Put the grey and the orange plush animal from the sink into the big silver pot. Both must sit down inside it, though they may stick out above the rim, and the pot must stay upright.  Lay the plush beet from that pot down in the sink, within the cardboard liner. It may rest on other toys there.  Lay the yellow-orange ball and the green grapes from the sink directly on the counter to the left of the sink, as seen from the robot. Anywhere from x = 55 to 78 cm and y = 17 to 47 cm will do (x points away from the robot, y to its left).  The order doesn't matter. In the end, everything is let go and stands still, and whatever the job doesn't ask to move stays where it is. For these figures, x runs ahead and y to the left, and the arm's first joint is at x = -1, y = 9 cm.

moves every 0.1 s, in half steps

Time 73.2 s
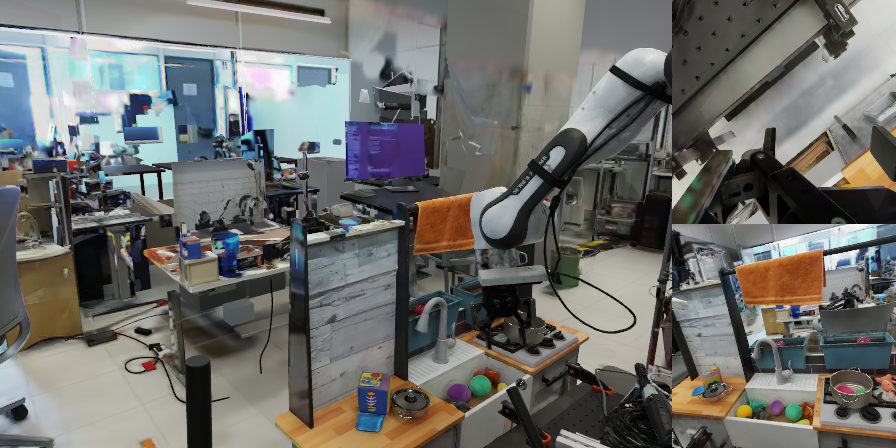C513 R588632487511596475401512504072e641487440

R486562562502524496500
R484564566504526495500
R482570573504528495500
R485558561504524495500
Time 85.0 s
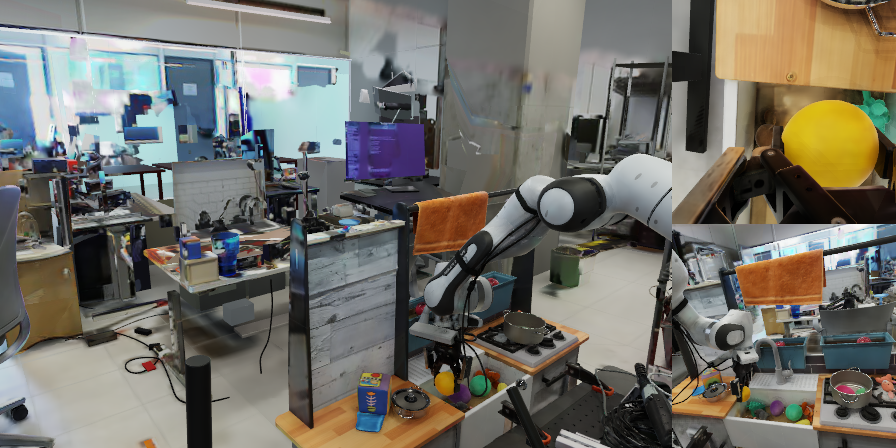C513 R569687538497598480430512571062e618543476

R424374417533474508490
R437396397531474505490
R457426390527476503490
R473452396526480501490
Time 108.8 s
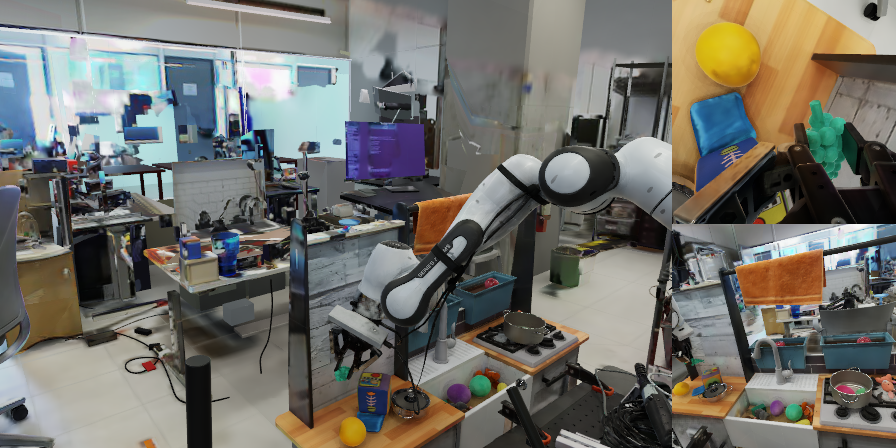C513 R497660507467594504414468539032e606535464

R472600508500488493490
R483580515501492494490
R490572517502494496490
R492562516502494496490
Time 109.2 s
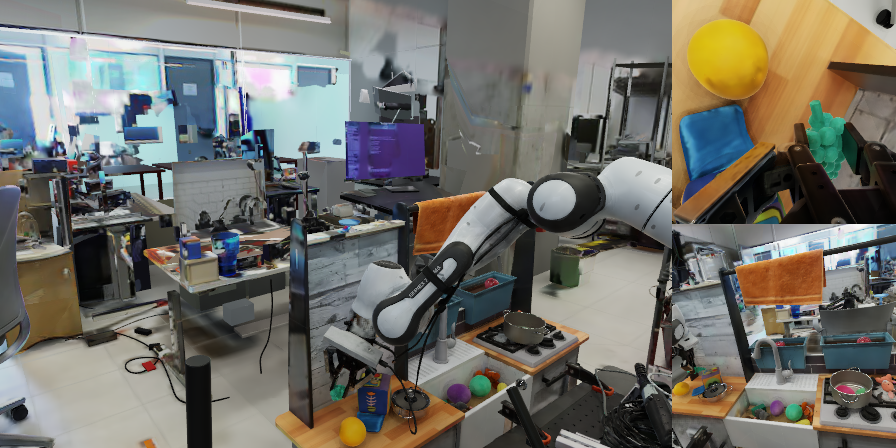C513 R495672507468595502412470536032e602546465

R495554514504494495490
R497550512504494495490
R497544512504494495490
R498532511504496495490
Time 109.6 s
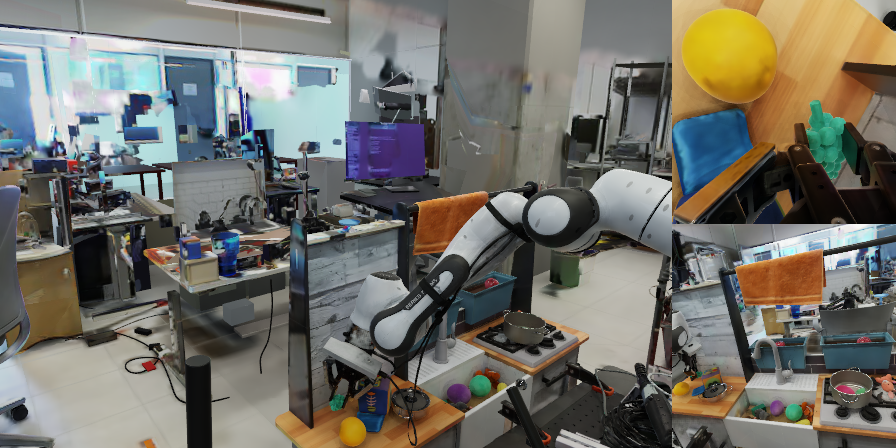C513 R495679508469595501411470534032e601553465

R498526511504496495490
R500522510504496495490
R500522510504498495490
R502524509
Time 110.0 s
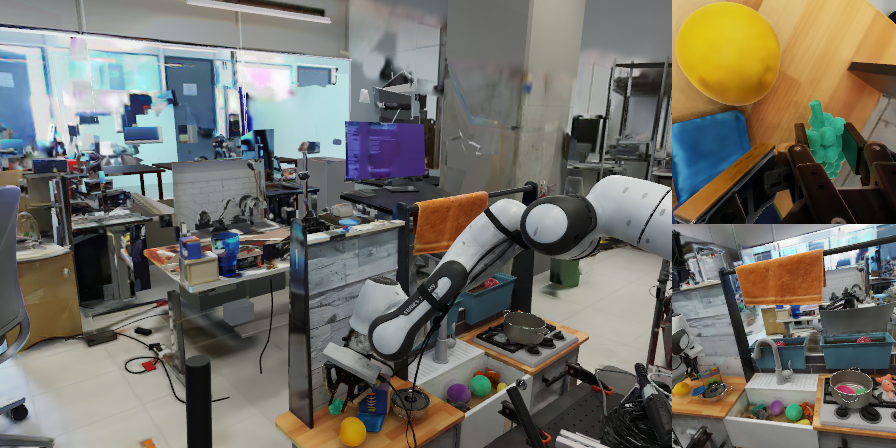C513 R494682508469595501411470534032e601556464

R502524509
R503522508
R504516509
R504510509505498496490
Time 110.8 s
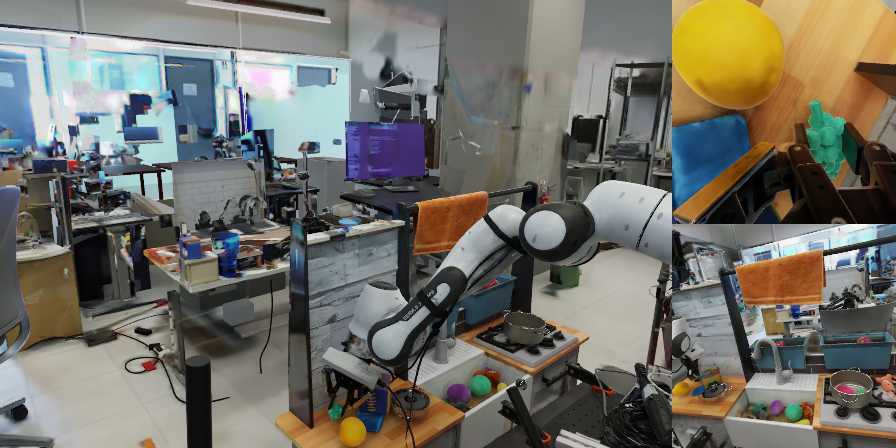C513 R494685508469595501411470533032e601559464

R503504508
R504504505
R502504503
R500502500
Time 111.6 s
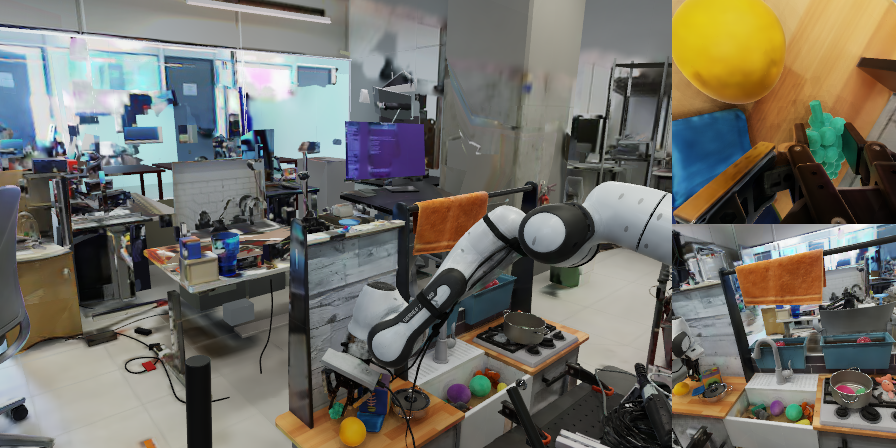C513 R494685509470595503410471533032e600560464

hold
hold
R502500499500498500516
R502500499500498500516
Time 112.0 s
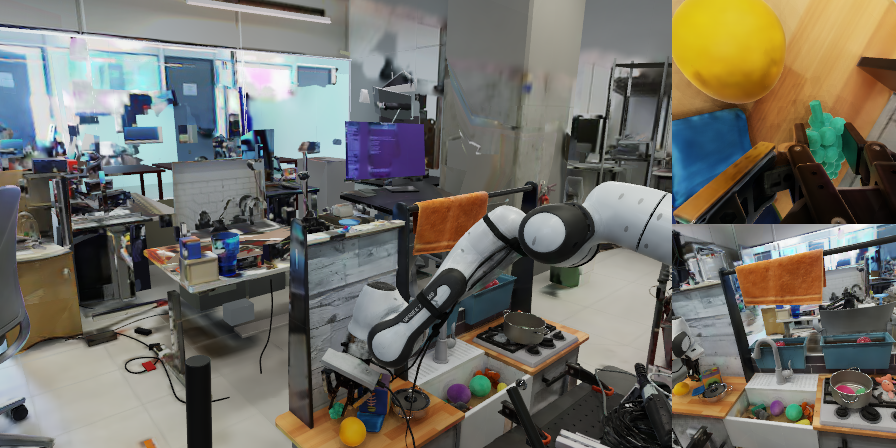C513 R495685509471596503410471533035e600560464

R502500499500500500516
R502500499498500501509
hold
hold
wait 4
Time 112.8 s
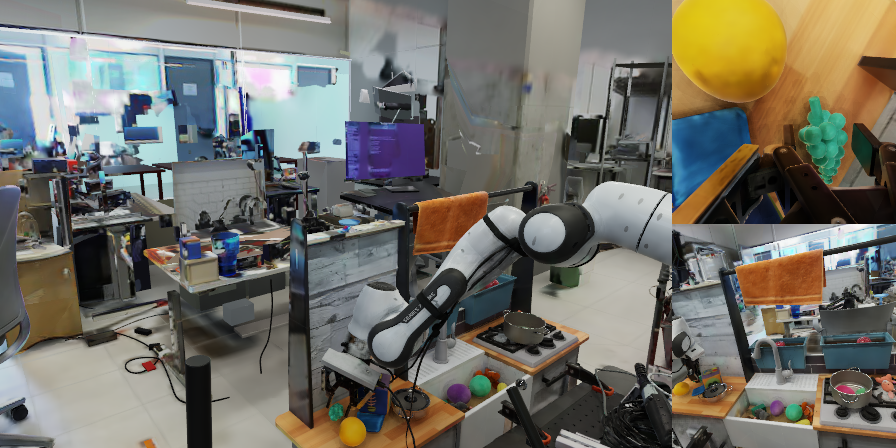C513 R495685509471596503410471533048e600560464

hold
R513462491
R527426483
R555394487500496500500
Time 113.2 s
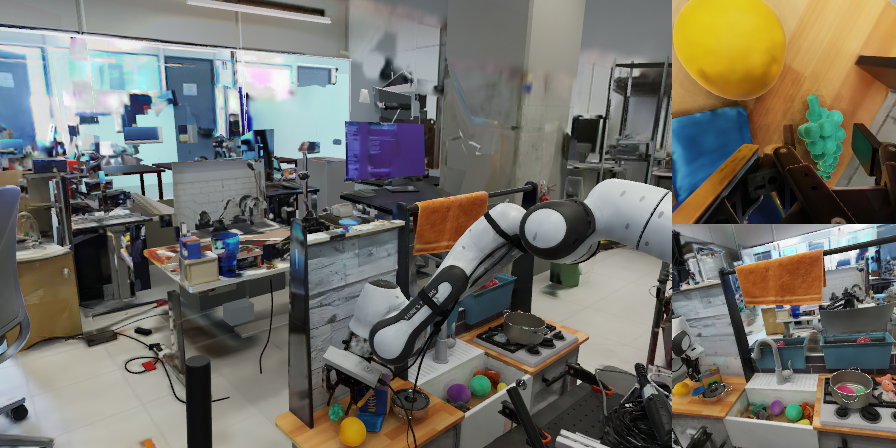C513 R495682509470595503410471533048e602556465

R582372494
R605392505503490498500
R618422513506484498500
R623450516509478498500
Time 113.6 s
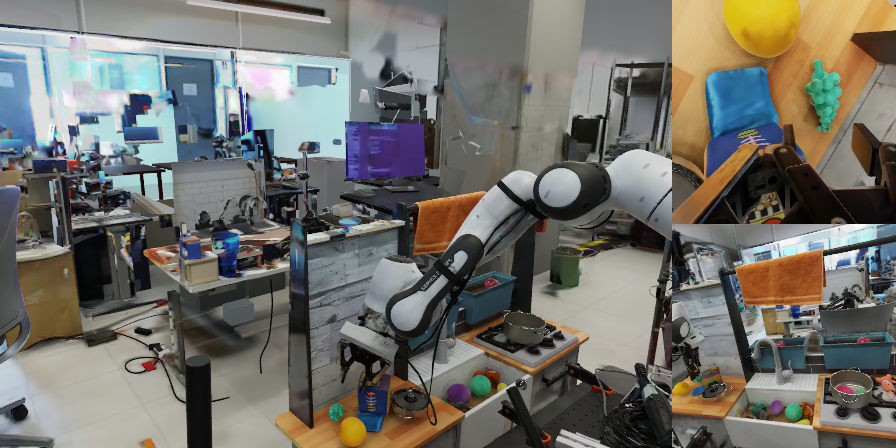C513 R506669513470595503409471530048e608540469

R596472506507482500500
R590478508506482501505
R584478510507482502505
R589474519507480502500
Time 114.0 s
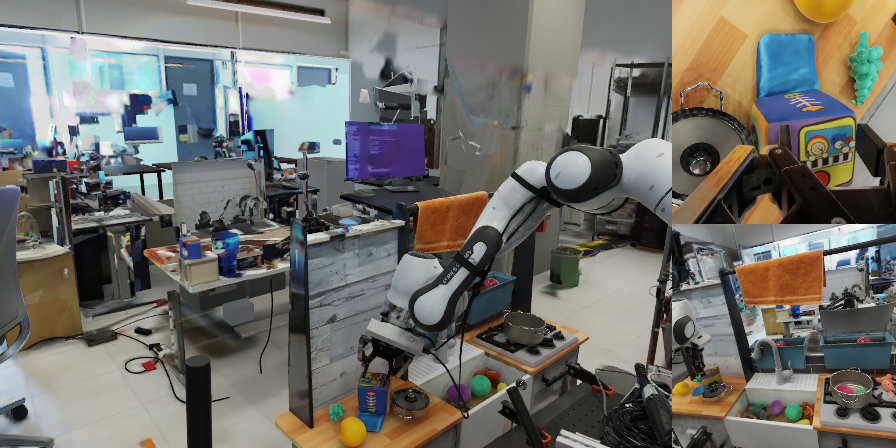C513 R519668516470595503407470522053e616534473

R575474517507484502500
R577474520508484501500e546454509
R578474522508484501500e548454507
R585474525510482503500
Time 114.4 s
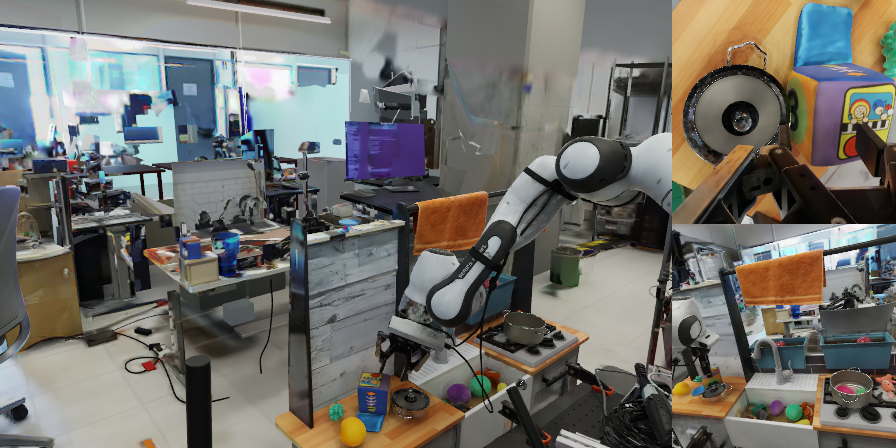C513 R531668521470595503406470515053e623531476

R570474518507486502500
R575474522507484502500
R579474524508482501500
R586474529510482503500
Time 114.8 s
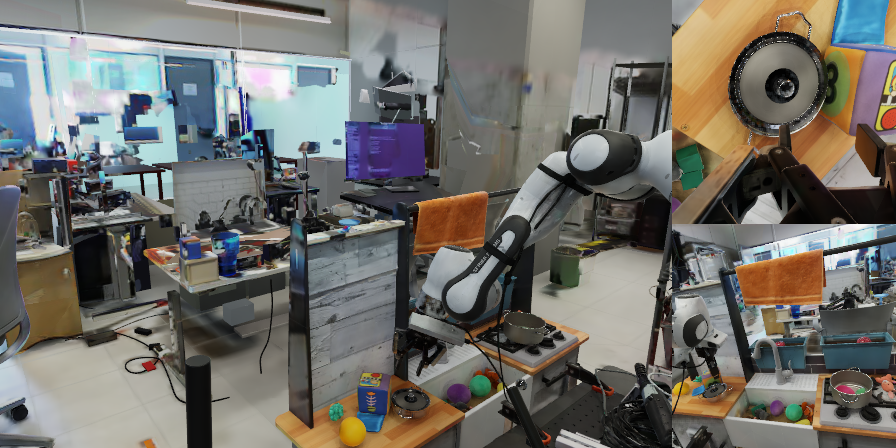C513 R542667525469595503405469508053e631528478

R571474522510486503500
R572474524510484503500
R575474524510482503500
R581474530510482503500
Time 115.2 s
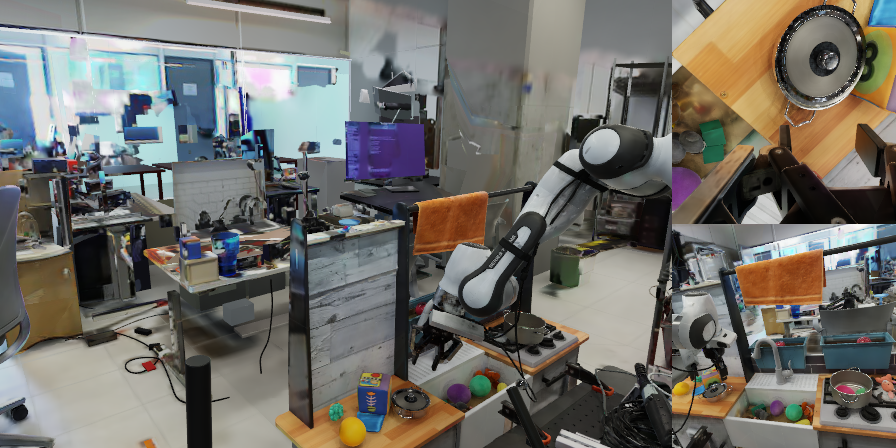C513 R553666530468595503405468500053e639526481

R568476525508486501500
R570476528508486501500
R571476530510484503500
R578474535510480503500
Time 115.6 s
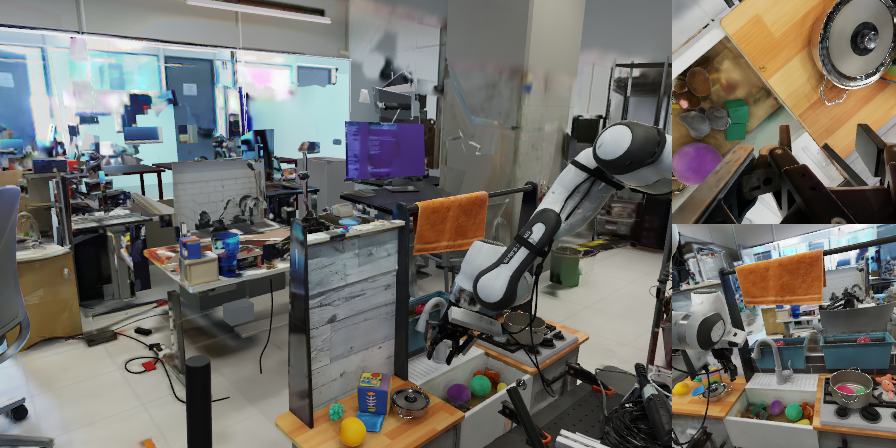C513 R563665535467594504406468493053e648525482

R566476529508484501500
R571478532508484501500e553482498
R572480534507484500500
R577478538507482500500
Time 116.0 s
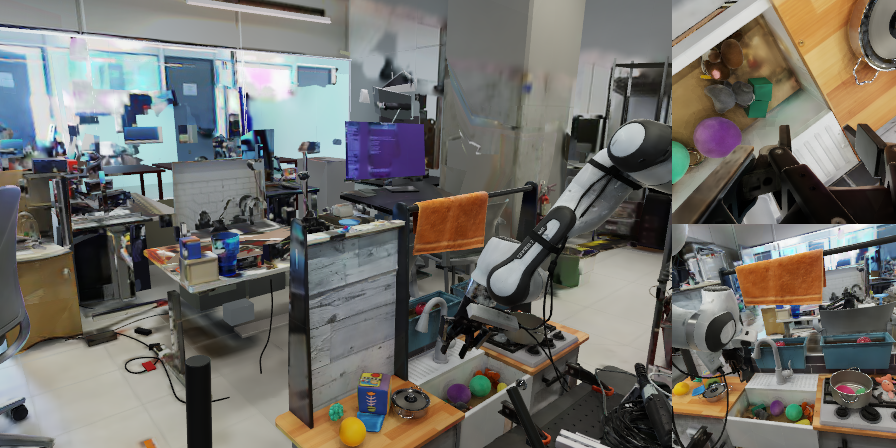C513 R574664541466594505407467486053e657525483

R562480531507486500500
R568480535507484500500
R569482536506482498500
R574484543506480498500
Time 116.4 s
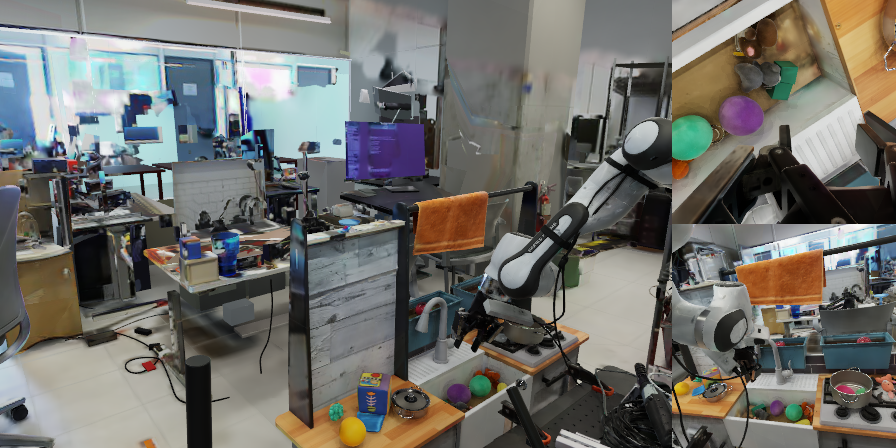C513 R584662547465594506408467478053e665524483

R560486538504484499500
R561488547506484501500
R561490552506484501500
R565492562508482501500
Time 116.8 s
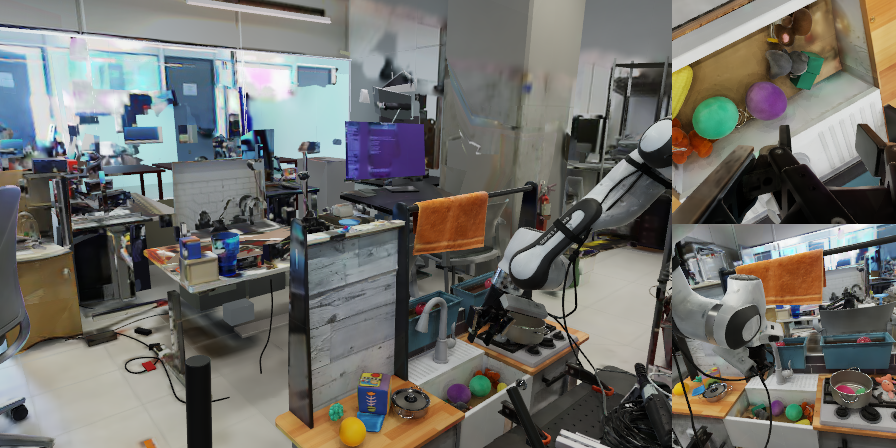C513 R595660553465594505410468471053e673525483

R552494554507486502500
R554496557507484502500
R554496560507482502500
R561494569508482501500e537528503
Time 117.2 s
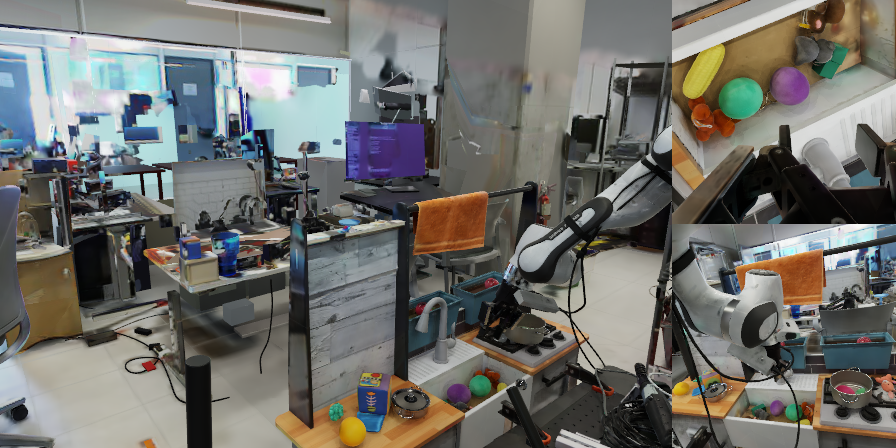C513 R604659560465593506412469464053e679527483

R549496561506486501500e525524504
R551496562506486501500
R549496563505484504500
R555494571505482504500
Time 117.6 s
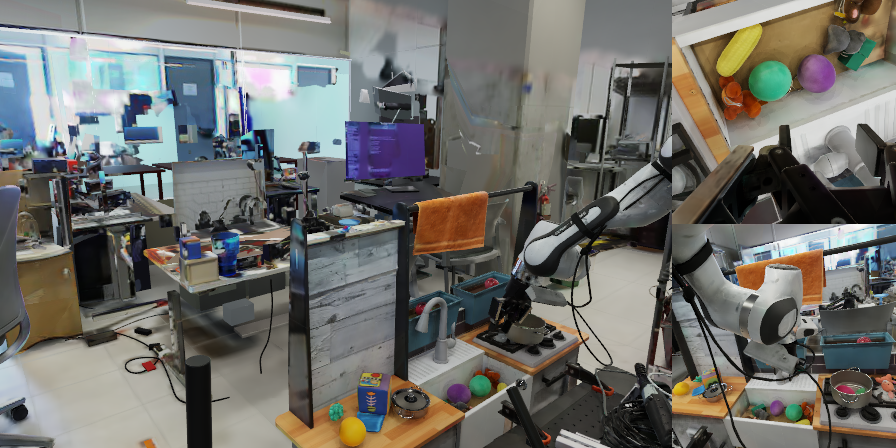C513 R614659568465594506415471457053e684530483

R544494560505486504500
R549496563506486505500
R548496566506486505500
R555494571506484505500
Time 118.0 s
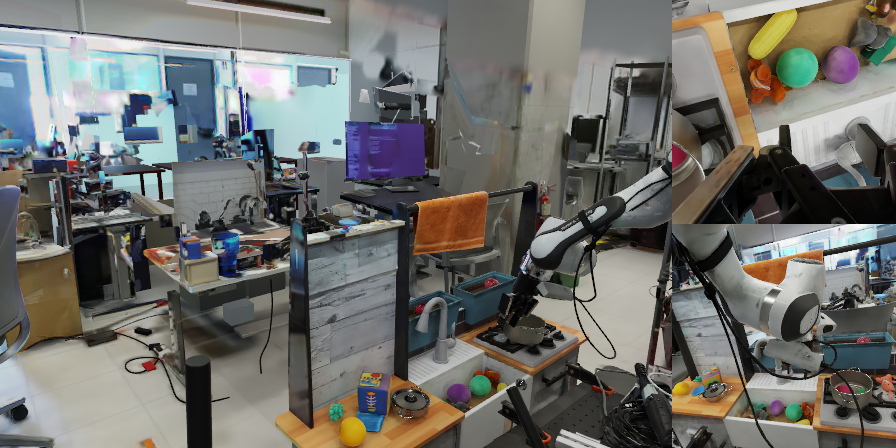C513 R622658576465593506418472450053e688534483

R545496561504488505500
R547496565504486505500
R548496566504486505500
R556496573506484505500
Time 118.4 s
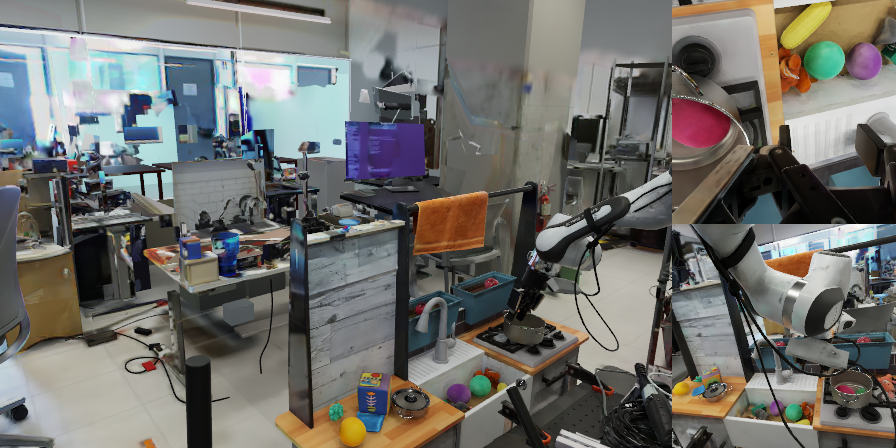C513 R631657584464593506422474444053e691539483

R543496562505488506500
R547498565505486506500
R550500568505484506500
R552500571506484505500
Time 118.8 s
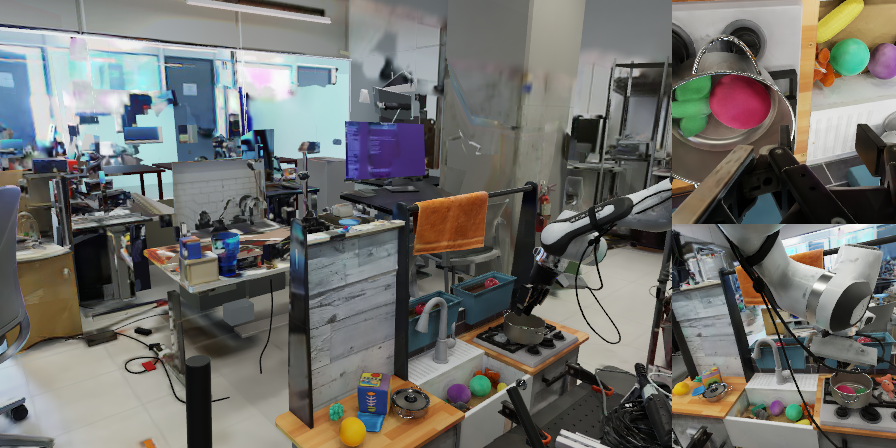C513 R640656592464593505426475438053e692544484

R544500564505486506500
R533514555505490506500
R521522546505492506500
R514528542504492505500
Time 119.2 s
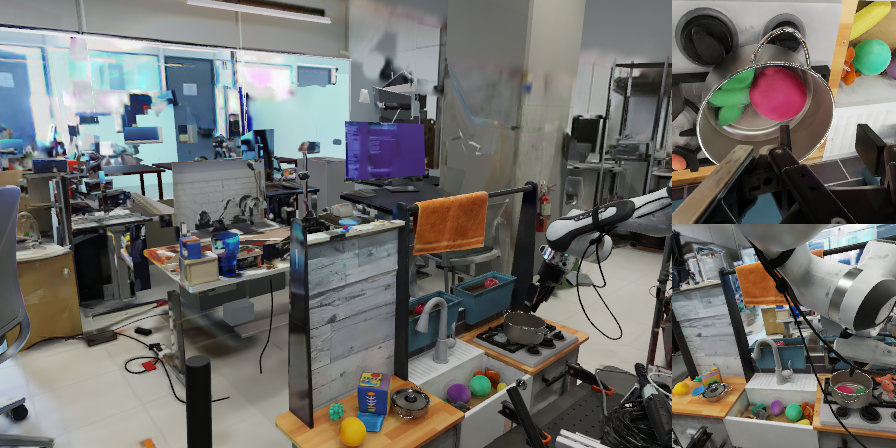C513 R647657598462592505429475434053e691551485

R509528536504494505500e463548517
R506524532502494503500
R507520530
R509516526
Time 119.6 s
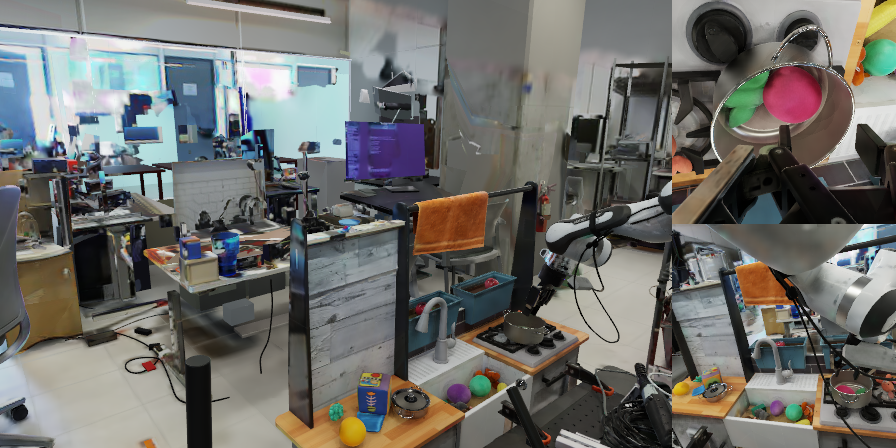C513 R649660601460592505431474432053e689556487

R509514526
R511516525503496500500
R511516522
R507512517
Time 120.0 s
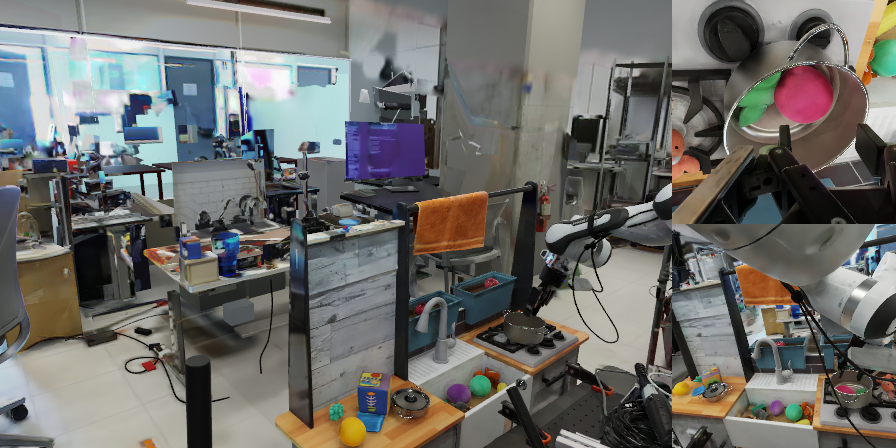C513 R650662603460592505432475431053e687559487

R502510513
R498506511
R497502510
R497502510
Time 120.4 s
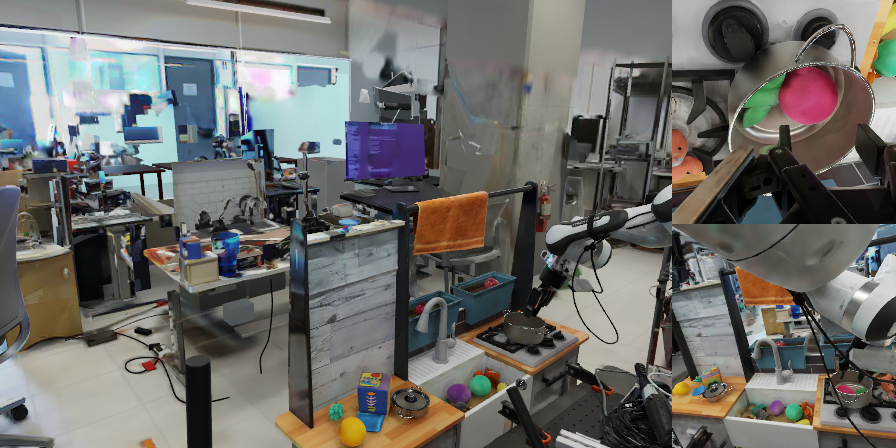C513 R650662603460591506432475431053e686560488

R499502508
R500502507
R501504504
hold
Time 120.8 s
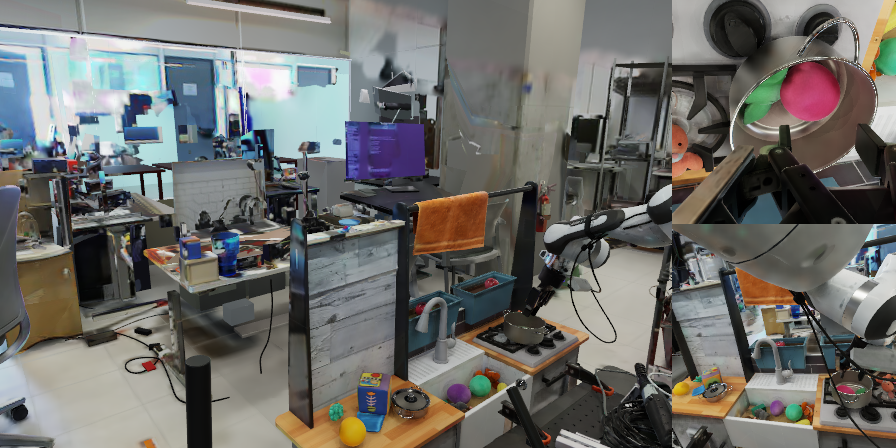C513 R650663604460592506433475430053e685561488

hold
hold
hold
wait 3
R488526497499498498500
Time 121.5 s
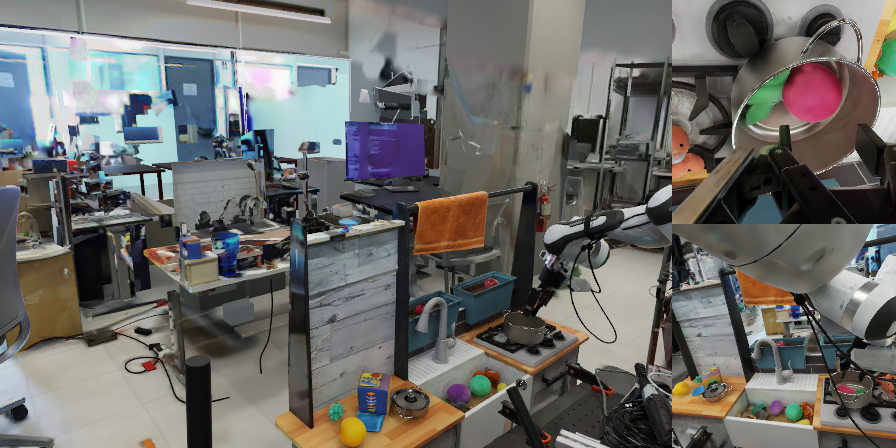C513 R650663604460592506433475430053e684562488

R478548497498496497500
R470562497499494496500
R470566500499496496500
R478554504501496494500
